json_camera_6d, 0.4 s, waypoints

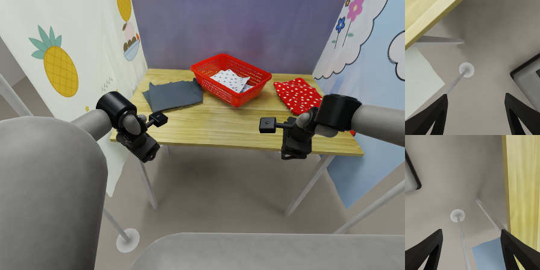R 258 42 619, -6 51 86, 27 -82 50, 61. L -185 54 648, 3 46 89, 77 55 -31, 61. Base. Camera 595, 0 -70 -71
{"right": {"position": [0.258, 0.042, 0.619], "rotation": [-0.961, -0.261, 0.091, 0.270, -0.820, 0.505], "gripper": 0.061}, "left": {"position": [-0.185, 0.054, 0.648], "rotation": [0.632, -0.695, 0.343, 0.775, 0.551, -0.310], "gripper": 0.061}, "base": [0.000, 0.000, 0.000]}

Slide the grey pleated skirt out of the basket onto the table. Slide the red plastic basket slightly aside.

{"right": {"position": [0.207, 0.037, 0.613], "rotation": [-0.989, 0.123, -0.087, -0.151, -0.837, 0.526], "gripper": 0.057}, "left": {"position": [-0.182, 0.067, 0.642], "rotation": [0.770, -0.545, 0.332, 0.638, 0.654, -0.407], "gripper": 0.057}, "base": [0.000, 0.000, 0.000]}
